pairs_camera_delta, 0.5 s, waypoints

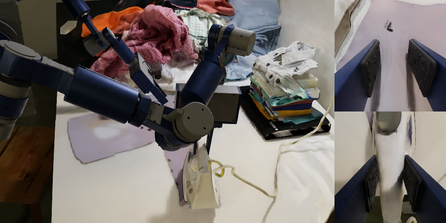R 87 95 1200, -7 88 48, 100 4 7, 26. L -17 -49 1676, 57 67 48, 12 51 -85, 31. Camera 842, 0 -86 -51

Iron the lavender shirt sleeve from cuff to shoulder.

R: position x=-1 y=+18 z=+6 rotation rx=-4.1 ry=-0.3 rz=+0.3 grip=-26 | L: position x=+0 y=+3 z=+2 grip=-5
